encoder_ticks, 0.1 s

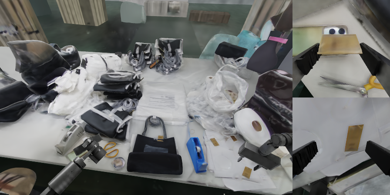R joints 89 -48 -73 -88 32 98 37, 415 -630 75, 3 -2 -100, -58 -81 0, 83. L joints 74 96 -77 -68 38 81 -76, 550 402 47, 39 34 -86, 65 -76 0, 65. Torso joints 170. Base. Camera 60 -2 966, 73 0 -68, 0 -100 0
3059,1501,1223,1049,2414,3159,2466,83,2886,3139,1177,1275,2481,2965,1188,65,170,0,0,2048

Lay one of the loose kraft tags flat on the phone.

3043,1513,1262,1082,2431,3151,2473,84,2880,3128,1166,1310,2477,2937,1166,54,170,0,0,2048
